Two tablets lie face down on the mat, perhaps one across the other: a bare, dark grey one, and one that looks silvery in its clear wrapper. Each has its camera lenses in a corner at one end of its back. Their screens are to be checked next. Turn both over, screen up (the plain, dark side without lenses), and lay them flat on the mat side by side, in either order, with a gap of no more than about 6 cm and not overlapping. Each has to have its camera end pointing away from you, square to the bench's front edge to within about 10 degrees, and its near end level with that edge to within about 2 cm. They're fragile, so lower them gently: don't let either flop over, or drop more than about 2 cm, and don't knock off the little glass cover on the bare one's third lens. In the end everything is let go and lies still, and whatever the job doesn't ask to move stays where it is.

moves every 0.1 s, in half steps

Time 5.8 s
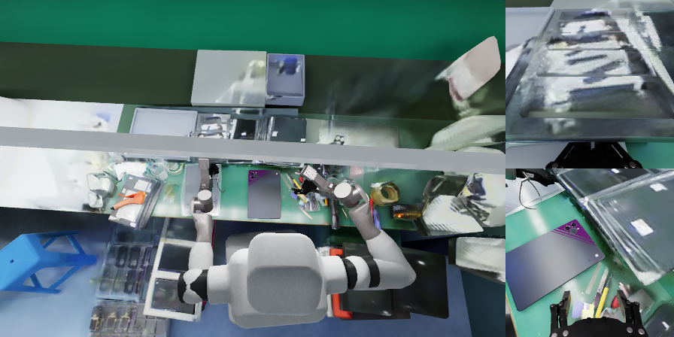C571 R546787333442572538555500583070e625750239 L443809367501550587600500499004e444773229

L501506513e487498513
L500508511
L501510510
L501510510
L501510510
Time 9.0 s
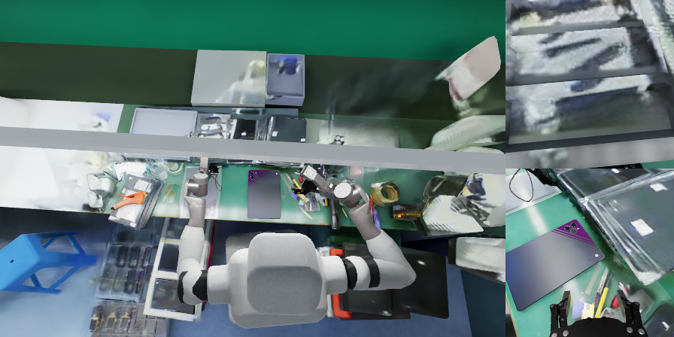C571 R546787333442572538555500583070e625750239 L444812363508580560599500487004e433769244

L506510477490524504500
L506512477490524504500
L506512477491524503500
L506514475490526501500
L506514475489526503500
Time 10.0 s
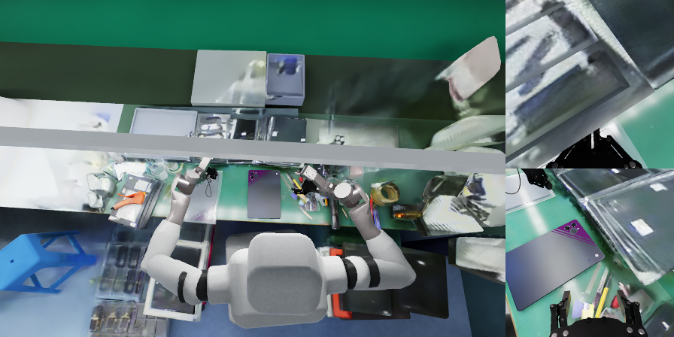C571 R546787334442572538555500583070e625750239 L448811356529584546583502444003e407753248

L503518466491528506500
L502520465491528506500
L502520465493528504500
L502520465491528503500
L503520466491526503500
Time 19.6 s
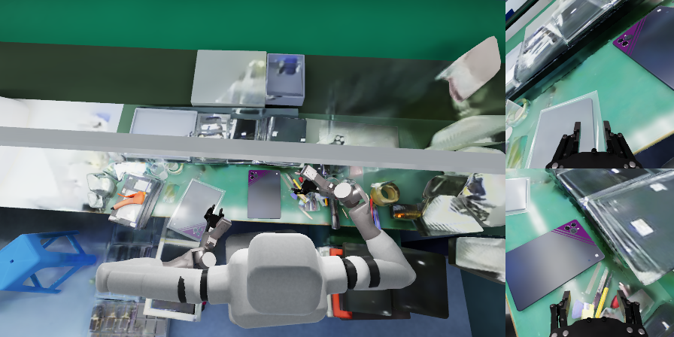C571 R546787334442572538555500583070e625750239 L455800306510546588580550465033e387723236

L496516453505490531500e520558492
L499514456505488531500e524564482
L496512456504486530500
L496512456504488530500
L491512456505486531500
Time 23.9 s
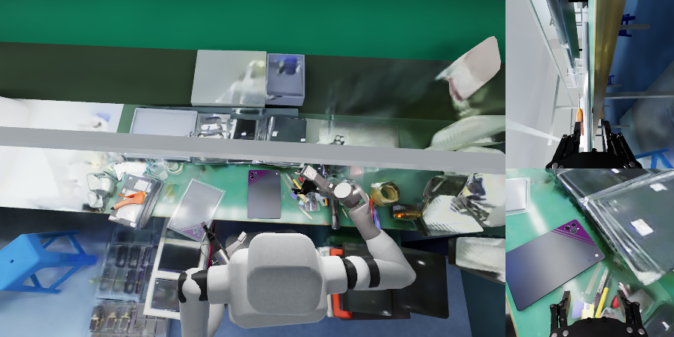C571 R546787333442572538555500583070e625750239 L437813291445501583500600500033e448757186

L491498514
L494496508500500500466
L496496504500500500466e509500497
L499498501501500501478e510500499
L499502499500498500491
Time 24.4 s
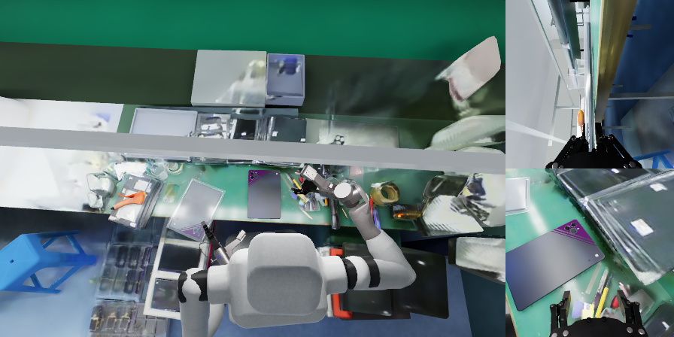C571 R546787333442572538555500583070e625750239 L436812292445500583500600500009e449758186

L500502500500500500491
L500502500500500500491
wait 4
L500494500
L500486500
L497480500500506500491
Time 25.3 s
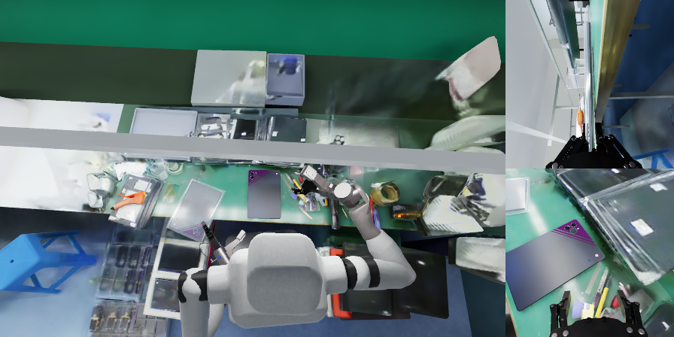C571 R546787333442572538555500583070e625750239 L436812292445501583501600499009e447757186

L496474501501510501491
L496476504501522501491
L494480506504534501491
L490486504504540501491
L487488504504540501491e428466498
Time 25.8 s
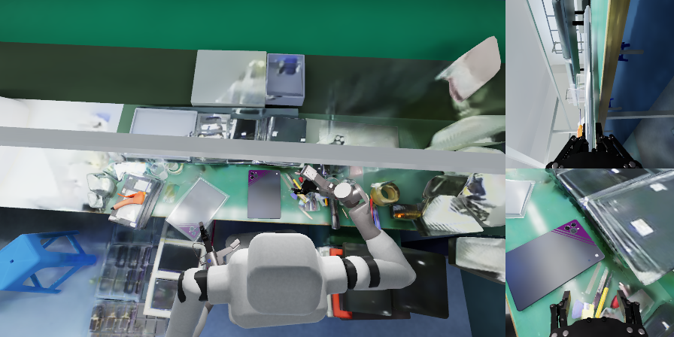C571 R546787333442572538555500583070e625750239 L434811292467502594501600498009e432750184

L486486505503538503491e433466503
L484488504503538503491
L484488504503540503491
L487488504503540503491
L487488504504540501491
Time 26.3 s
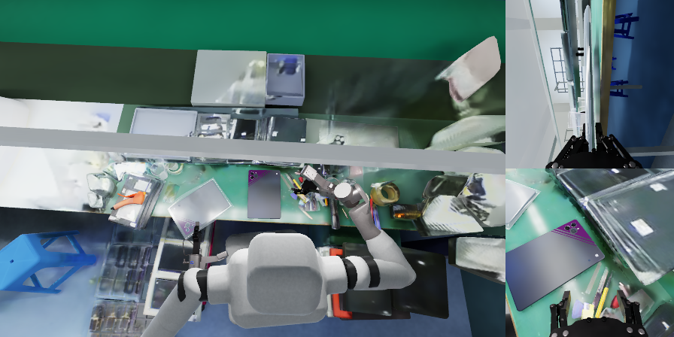C571 R546787333442572538555500583070e625750239 L431810292501502600501600498009e415742188

L487488504504540501491
L484488507504540501491
L484490507504540501491e461488535
L484490507504538501491e470494535
L482490507504536501491
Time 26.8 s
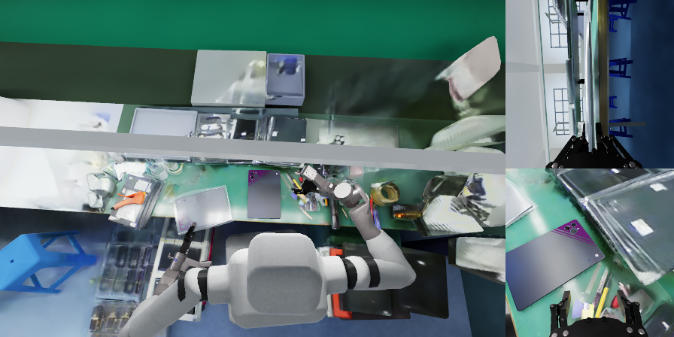C571 R546787333442572538555500583070e625750239 L428810291536502593500600498009e404739197

L481488510504538501491
L486490508503538500491
L486494508503530500491
L489498508506522500491
L496502507504512499491e508524514
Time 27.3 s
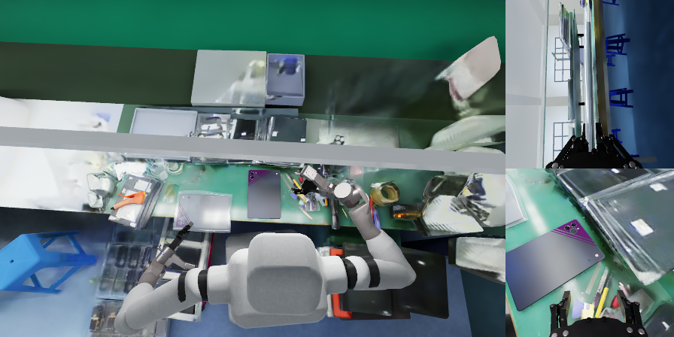C571 R546787333442572538555500583070e625750239 L425811291560502580499600498009e399740207

L498504510e514522503
L500498508
L498498507
L499502504
L499500504503500500517
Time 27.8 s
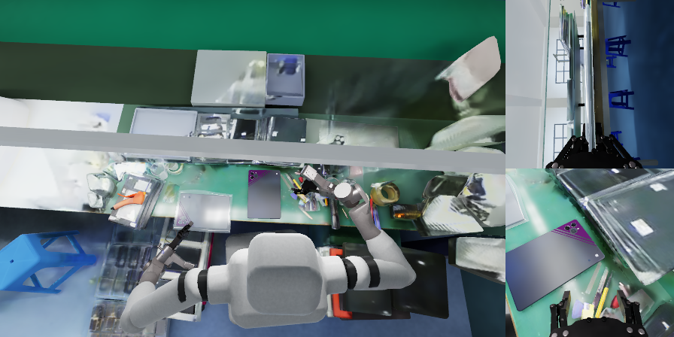C571 R546787333442572538555500583070e625750239 L425812292560501580500600499010e401743207

L500498503501500499517
L503496503501500499514
hold
hold
hold
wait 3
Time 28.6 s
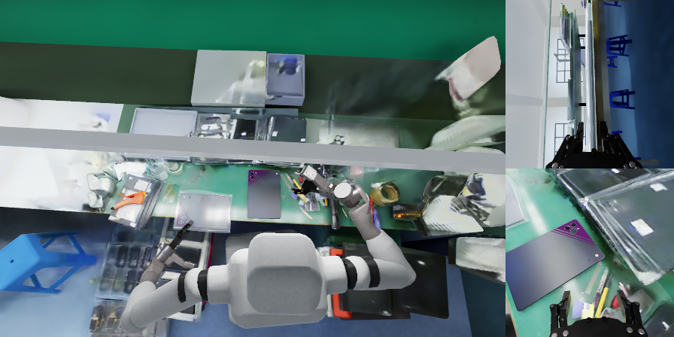C571 R546787333442572538555500583070e625750239 L425812292560500580500600500025e402744207

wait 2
L507500499500490500500
L511500497500480500500
L521502490499472499500
L527502490499466499500
L531500489499462499500
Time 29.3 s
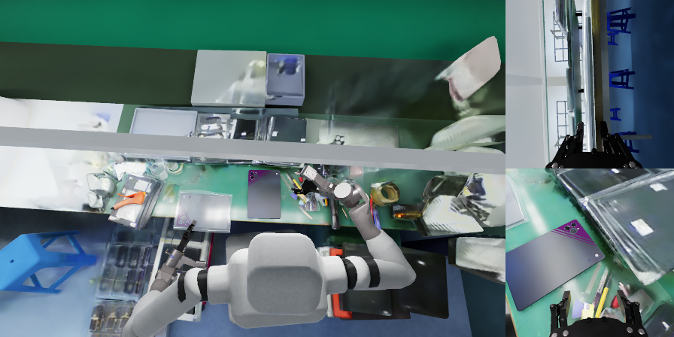C571 R546787333442572538555500583070e625750239 L429812292540500592499600500025e407743198

L530498488499462499500e557504433
L528498489500462497500e567510437
L524498490501460499500
L526498495500460500500
L527500496499462499500
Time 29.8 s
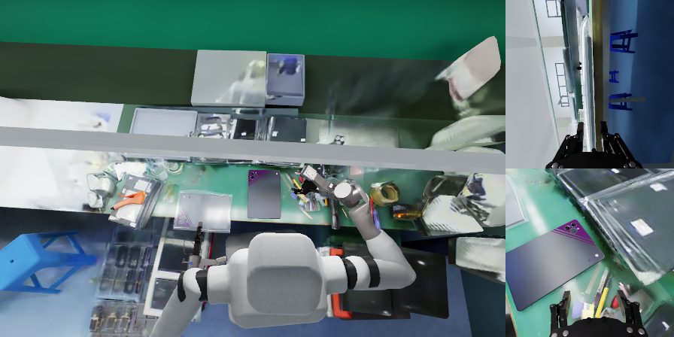C571 R546787333442572538555500583070e625750239 L435812291506500600499600500025e423746184

L528500498500462497500
L530500499500462497500
L531500500500462497500
L528502500500464497500
L518502502500478497500
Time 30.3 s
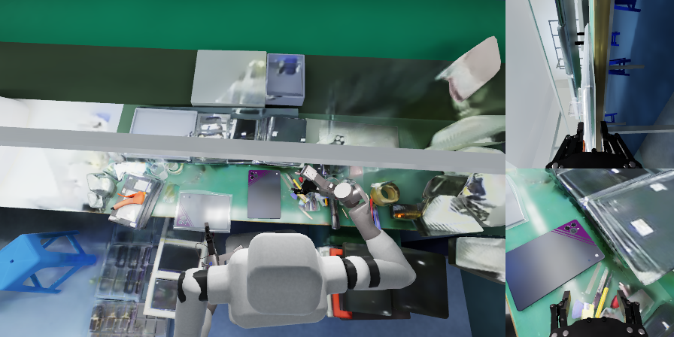C571 R546787333442572538555500583070e625750239 L442812291474500597500600500025e443751180

L517500503501482499500
L513500502500480500500
L518502502499480499500
L513502502499484499500
L513502502501484499500
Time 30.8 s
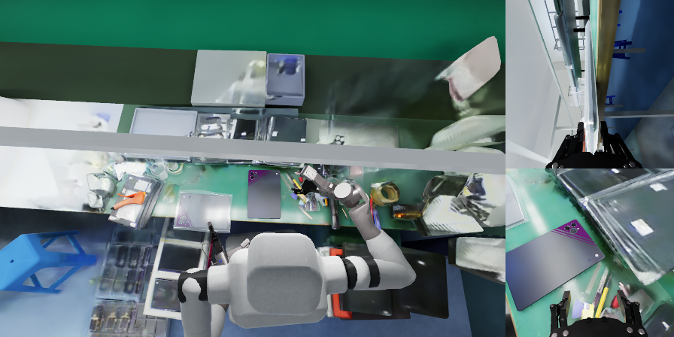C571 R546787333442572538555500583070e625750239 L445812291459500591500600500025e453753181

L513502502500484500500
L514504500499484499500e515514516
L508502500500492500475e497510511
L510502504500502500475
L501504501500502500486
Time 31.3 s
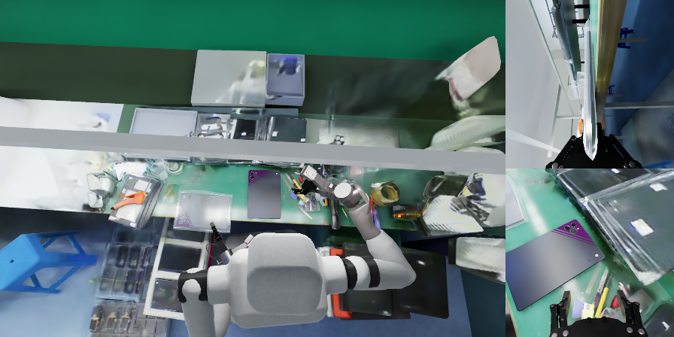C571 R546787333442572538555500583070e625750239 L446812291452500587500600500009e457755183

L500500500500500500491
L500500500500500500491
L500500500500500500491
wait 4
L500490500
L500480500
L499460501507502490491
L497446503513502482491e469482483
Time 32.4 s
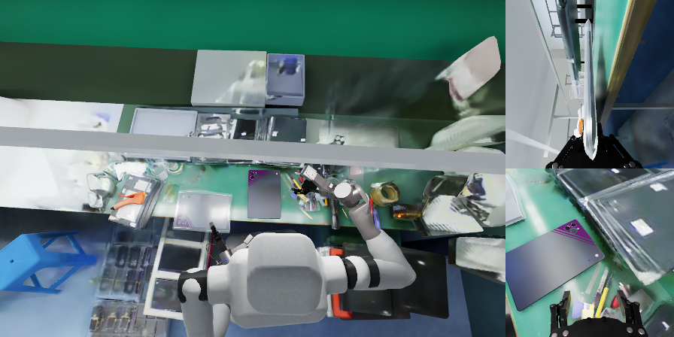C571 R546787333442572538555500583070e625750239 L446809291452502587506600501009e455753181

L493432504519502473491e466478480
L497424506523502469491
L494416506526502464491
L491410506529502458491
L490404504530502454491
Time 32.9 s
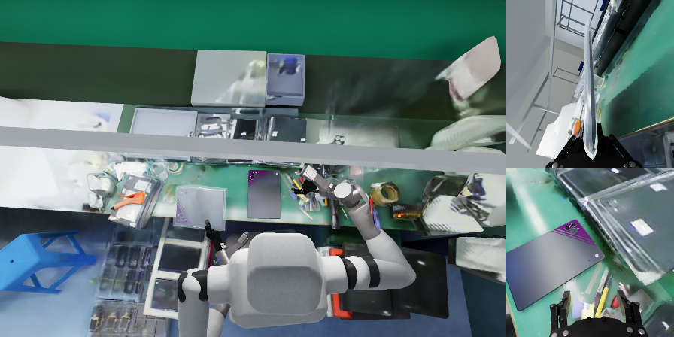C571 R546787333442572538555500583070e625750239 L444791292453500588538590520009e449746175

L490402504530502451491
L487404504533502448491
L487408504535502444491
L487416504536502442491
L487422504536502440491
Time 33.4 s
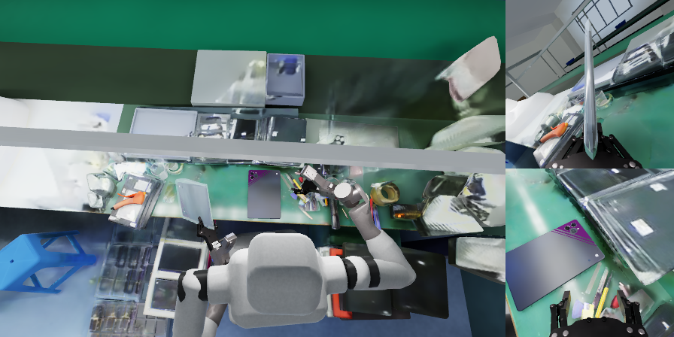C571 R546787333442572538555500583070e625750239 L441770293454499589576550540009e443737170

L487438504538500438491
L489448503539500437491
L489470503538500435491
L489484503538498435491e493502504
L490504504538498438491e496516510
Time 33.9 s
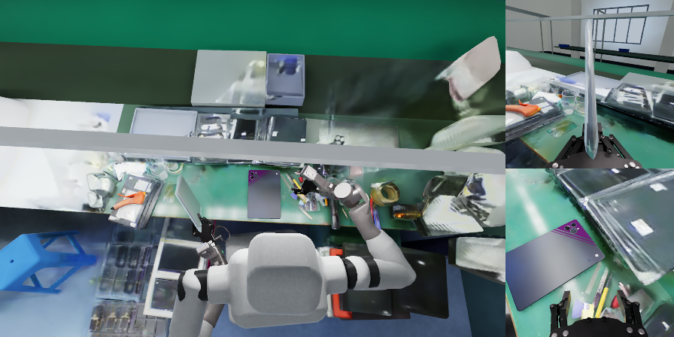C571 R546787333442572538555500583070e625750239 L438764293451498587586484548009e439736170

L489516503540496438491
L490536501539496440491
L494548503538496441491
L496560504537494444491
L496566504537494447491
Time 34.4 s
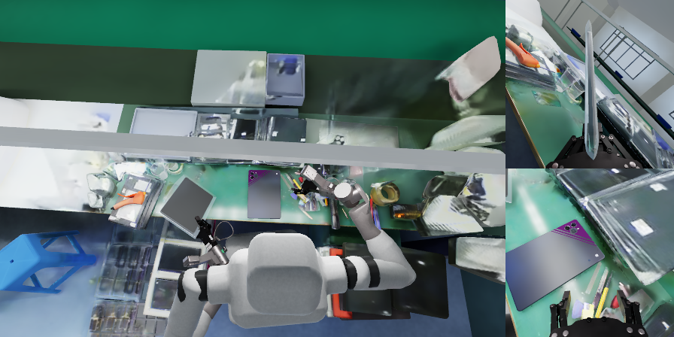C571 R546787333442572538555500583070e625750239 L435778292445500583557427538009e434745178

L496570507537494452491e566530502
L492572500539492454491
L483584494540486450491e588528501
L479594490546482444491e605528504
L478594488547480445491e613528510
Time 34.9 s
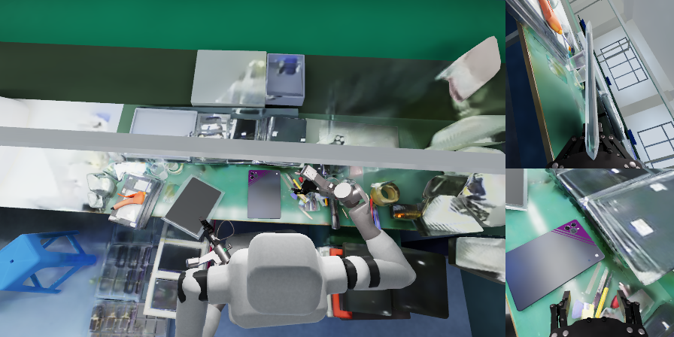C571 R546787333442572538555500583070e625750239 L436795294444503583529407523009e445750179

L472592483549478444491e604530518
L471578481544478454491e579528524
L473562484534480466491e546528527
L487528496513492487491
L497500506
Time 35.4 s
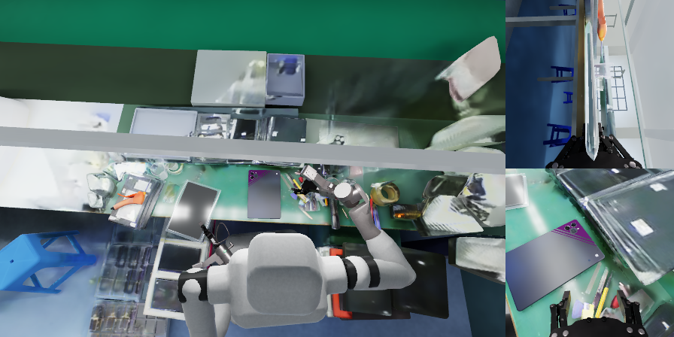C571 R546787333442572538555500583070e625750239 L433811291436502576499400501010e458755183

L499490504
L499490504
L499490504
L497492503
L497492503
L499494501
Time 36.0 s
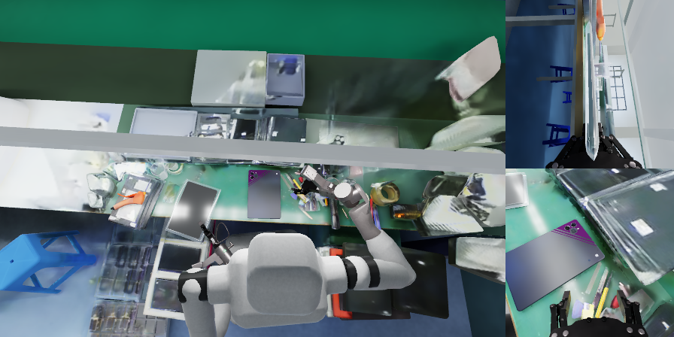C571 R546787333442572538555500583070e625750239 L433810292436501577499400501010e458755183

hold
hold
hold
L500504500
L500506500
L500512500
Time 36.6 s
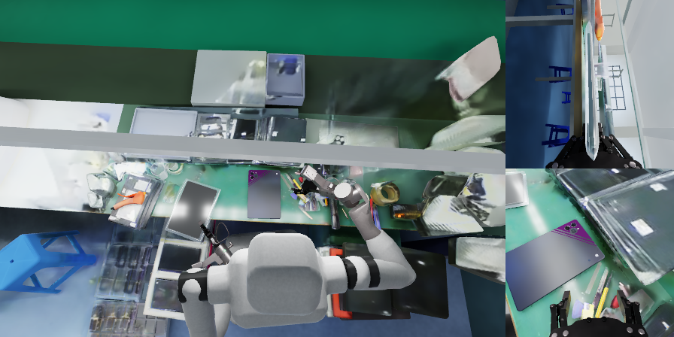C571 R546787333442572538555500583070e625750239 L432810292436500577500400500010e457756183

L500514500e480510511
L500514500e476512512
L506510503
L504508501500502500515
L503506500500500500515
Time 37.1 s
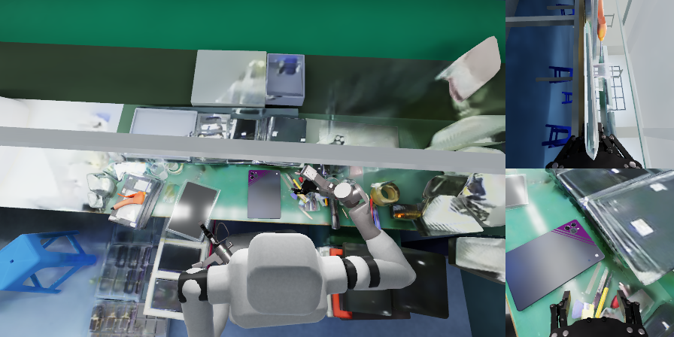C571 R546787333442572538555500583070e625750239 L432811292436499577501400499016e455757185

L503506500500500500512
L503510497
L501512496
L501512496
L501510496
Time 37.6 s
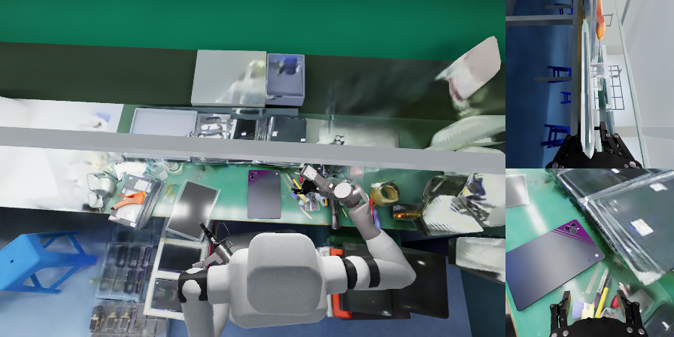C571 R546787333442572538555500583070e625750239 L432811292436499577501400499023e455757185

L500506497
hold
hold
hold
R496504504497508500460 L499500482499502499500
R491508508494516503460 L496500465499504499500
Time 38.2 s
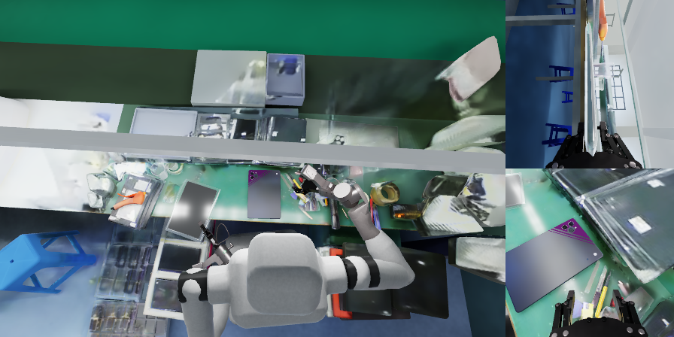C571 R546788334444572540559501581048e623751239 L432812290436500577500400500023e454756184

R483510511493524507460 L489500449500508500500
R481512512493530507468 L484500443501512501500
R477512511493532510480 L477500447499520501500
R476512512493532510493 L471500456499526501500
R476514512491532508500e424546488 L464496468500532503500
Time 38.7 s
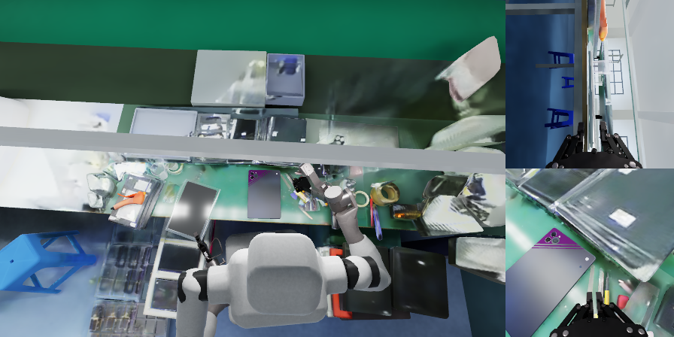C571 R543792338453573550579509561005e608763236 L428812278450500587499400499023e443746176

R474512511491532508500e420542489 L461498474499538501500e431452484
R474510511491532508500 L462498478497540503500e434454489
R473510512490532510500 L461500477499536504500
R473512512491532511500 L475496486500536503482
R481516512491532506500e436518498 L485494493499536501482
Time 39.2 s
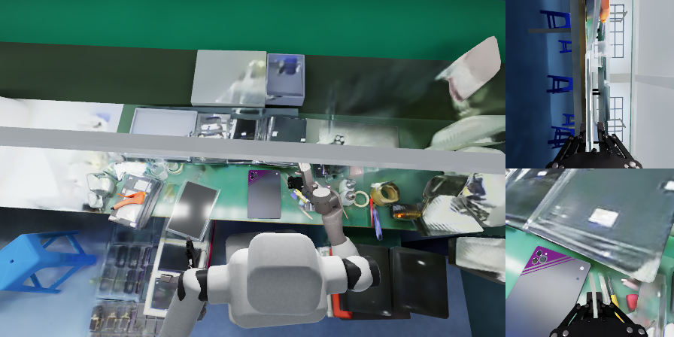C571 R539795341465574557592518534005e591770234 L421812274482500598499400500010e427737175

R474516511491532508500 L494492500500532503490e463478508
R476514512491532508500 L497492503500528503500e477486505
R474516511490532510500 L497494506499516501500
R474516511490532510500e419504498 L500496511499512501500
R474516517497528508500e452500505 L508496517500506500500
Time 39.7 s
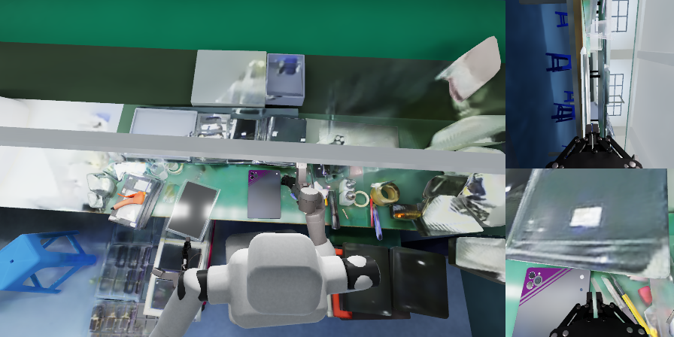C571 R534799345477577560597525504005e570773233 L421810275499501600500400501001e421734177

R471516519500522506500 L508496520
R469520522503514503500 L511496523e517512497
R464520526508508503500e520502520 L514496523e520514495
R466522528511504500500e542504526 L511496523
R471524528513502496500 L511496523503500500505
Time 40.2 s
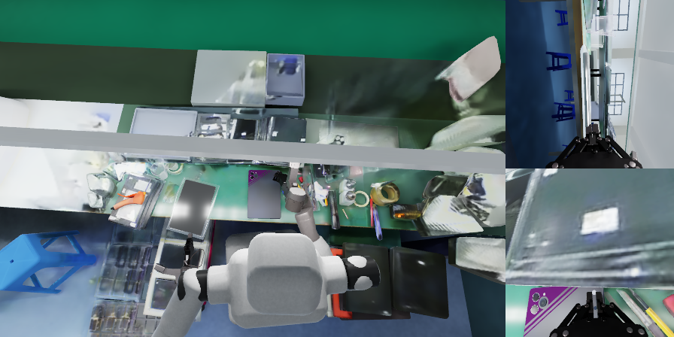C571 R527804352483572568596528495005e570773236 L423811280500501600500400501000e423736177

R467522529514502497500 L512494524503500500505
R467524526513502499500 L515496521503502500505
R471520522510502499500e519500529 L515496521501502501505
R476516518510502499500e522500531 L515498521500500500505
R490508513506500497500 L517496523501500499505e516512499
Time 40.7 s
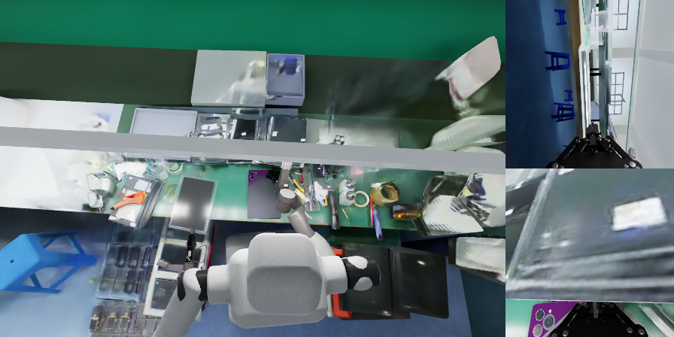C571 R520809357485564575596528495005e573774241 L426811284500501600500400501000e423738178

R497504503 L517496523501500499505e516512499
L512496521501500499505
Re520498514 L512496521501500501505
Re524498516 L514496523501500501505
L517496523501500499505
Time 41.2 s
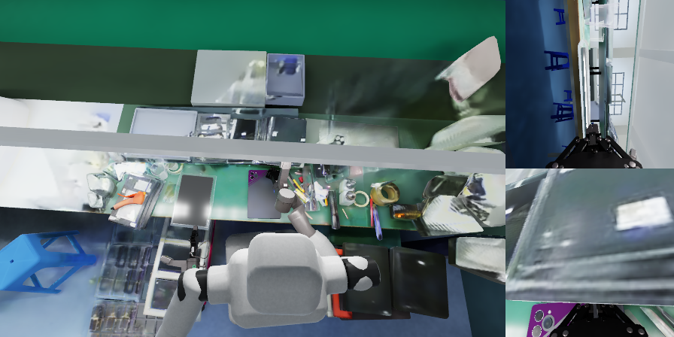C571 R520809358485564575596527496005e576773243 L429810288500500600500400500000e426740178

L515496521501500499505
L515496521501500501505
L515496521501502501505
Re520498514 L515496521501502499505
Re521498516 L515498521501500499505
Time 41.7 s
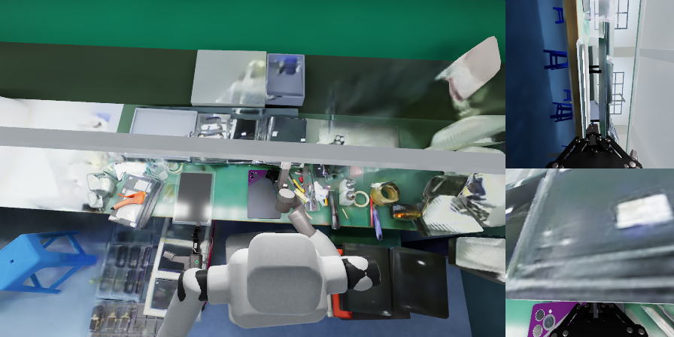C571 R520809358485565575596528495005e577773244 L432810293500500600500400500000e426742179

L517498523501500499505
L517496523500500500505
L515496521500500500505
L514496520503500500505
L512496519503502500505
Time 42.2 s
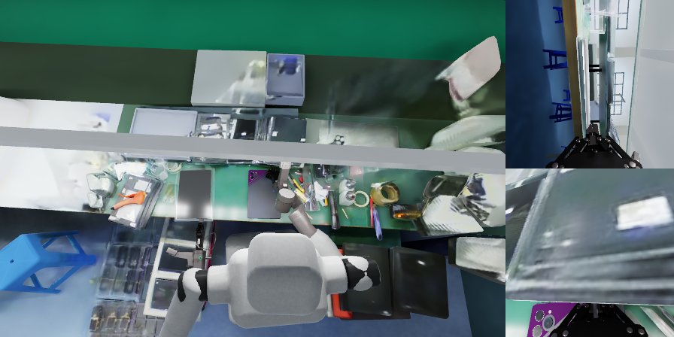C571 R520809358485564575596527496005e578773245 L435810297500500600500400500000e428744180

Re514498511 L511496506500502500505
Re514498511 L511498494500500500505
L524498468500504500505e512488483
L535500447500508500505
L540502438500514500534
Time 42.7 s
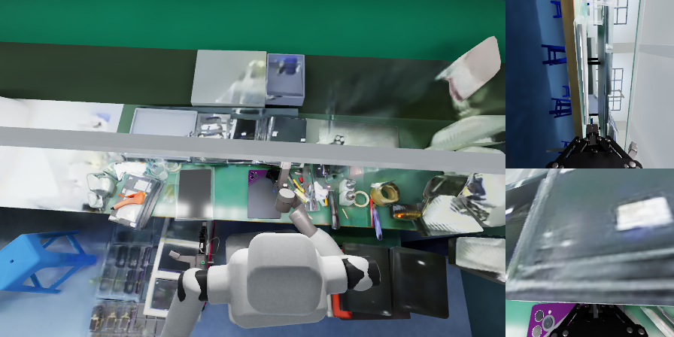C571 R520809358485564575596527496005e580773246 L440810291504499600500400499005e429742178

L545502440500518500534
L545504443497516500523
L550504448497516500506
L559502451499516499500
L556504457500516500500e511490489
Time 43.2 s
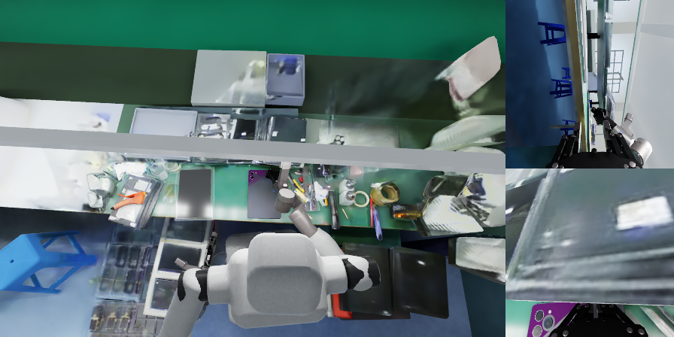C571 R520809358485564575596527496005e580773247 L453810278519500598500400500033e428738175

Re510498507 L561504465500514500500e519498490
Re511498509 L565504475499510499500
L570504480499510499500
L570504483500510500500
L572504485500510500500
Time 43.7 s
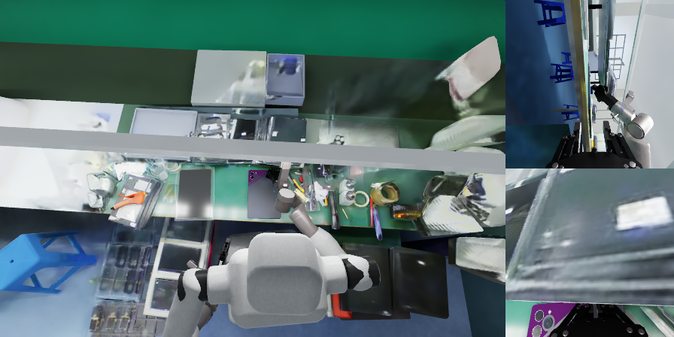C571 R520809358485564575596527496005e581773248 L470811272529500596501400500033e432738174

L575504488501510499500
L572502488501510499500
L565502490500508500500e530510496
L554502492500508500500e527508496
L543502492
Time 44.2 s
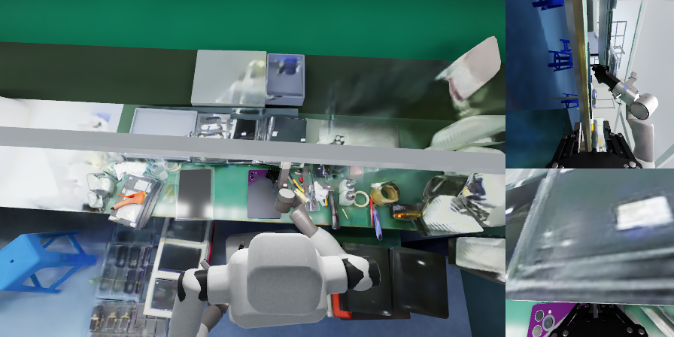C571 R520809358485564575596527496005e581773248 L486812269537500593500400500033e437740173

L526502495
L523500497500502500500
L523500497500504500500
L523500497
L518500499501504499500
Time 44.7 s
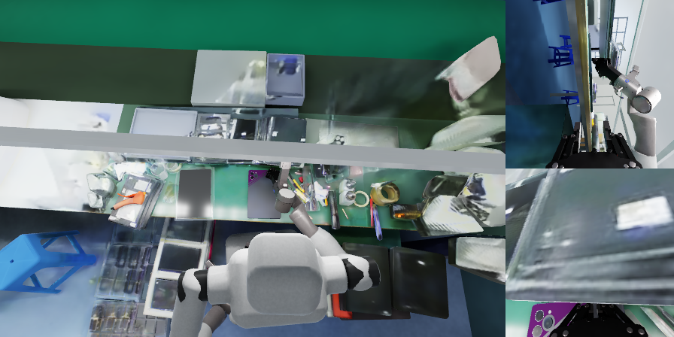C571 R520809358485565575596527496005e581773248 L491813268539500592500400500033e439741173

L517500500
L516500499
L516500499
L516500499500502500500
L511498500
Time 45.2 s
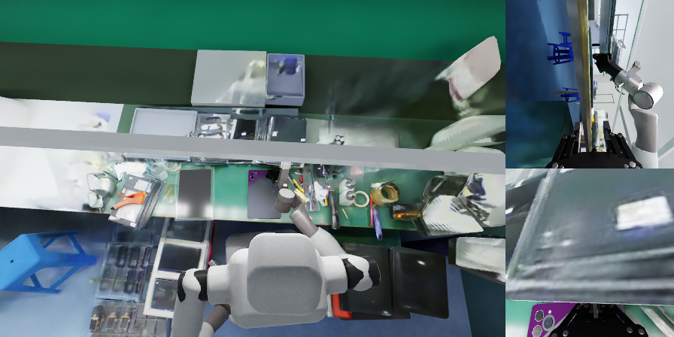C571 R520809358485565575596527496005e581773248 L495813267540500591500400500033e440742174

L506498500
L501496501
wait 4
R499504504
R498508510
R498510513
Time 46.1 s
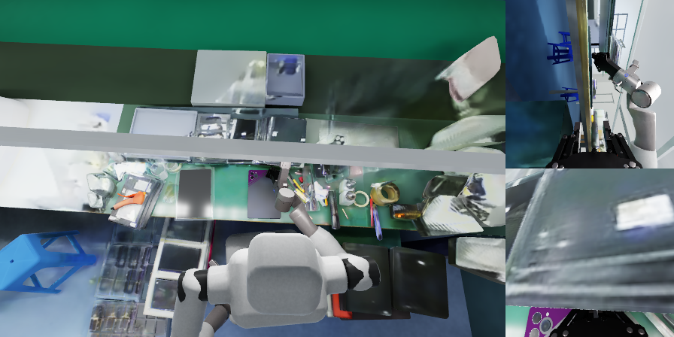C571 R520810359485565575596527495005e581773249 L495813267540500591500400500033e440742174

R498508513
R498506513
R498508513
R498510510
R500512508
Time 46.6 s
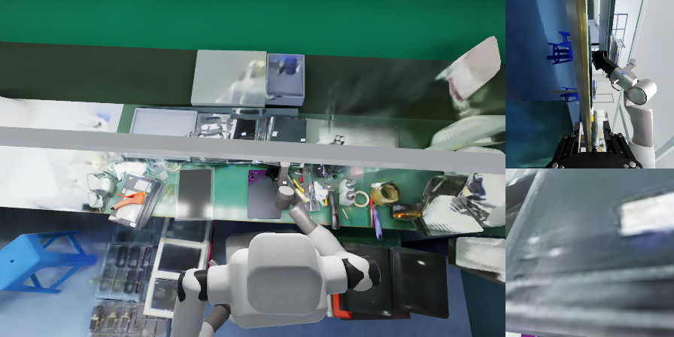C571 R520812362485564575596527496004e581772251 L495813267541500591500400500033e440742174

R500512506
R500500500
R500500500
hold
hold
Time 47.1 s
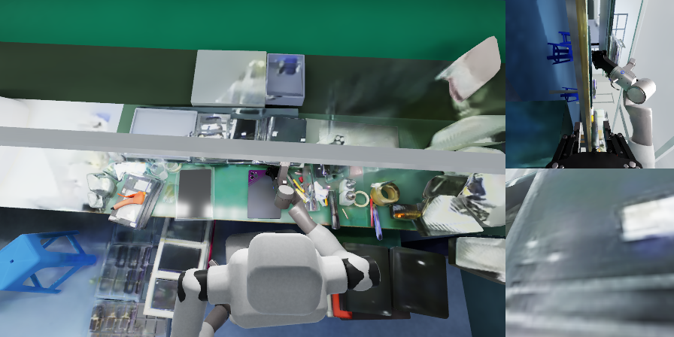C571 R520812362485564575596527496004e580772251 L495813267541500591500400500033e440742174

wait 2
R499504496496498501500
R500504492490496501500
R500506486483496503500
R500508483479496501500
R500510483480494500500
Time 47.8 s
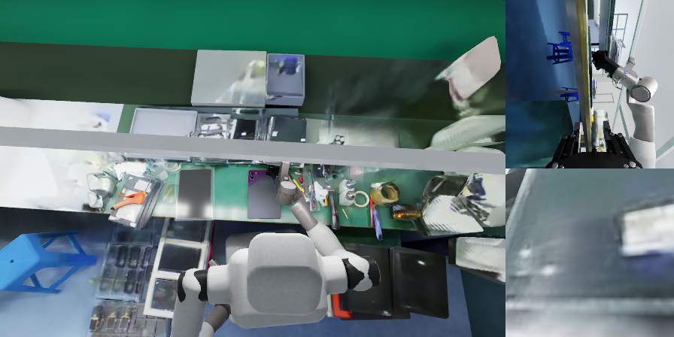C571 R520812361482572567596529495004e579772253 L495813267541500591500400500033e440742174

R500512483483494500500
R499514482487496498500
R499514479490496498500
R499514476489496500500
R499516476489496500500e507498504
